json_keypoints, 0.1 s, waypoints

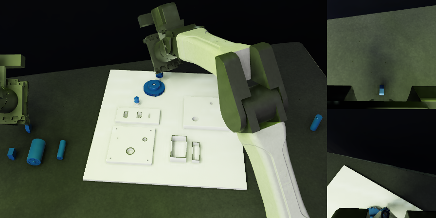R 588 -111 54, 68 16 -71, 23 -97 0, 13. L 463 262 57, 58 -10 -81, -17 -99 0, 27. Camera -131 12 717, 65 -12 -75, -19 -98 0
{"right": {"points": [506.3, -130.0, 139.6, 584.6, -95.1, 54.1, 592.0, -126.8, 54.0]}, "left": {"points": [393.9, 273.9, 154.0, 459.5, 239.0, 56.9, 467.3, 285.3, 56.9]}}

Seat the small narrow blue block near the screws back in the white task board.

{"right": {"points": [506.5, -131.0, 136.4, 586.0, -102.2, 50.6, 590.7, -121.7, 50.8]}, "left": {"points": [405.6, 271.5, 139.9, 471.2, 236.8, 42.7, 478.9, 283.5, 42.7]}}
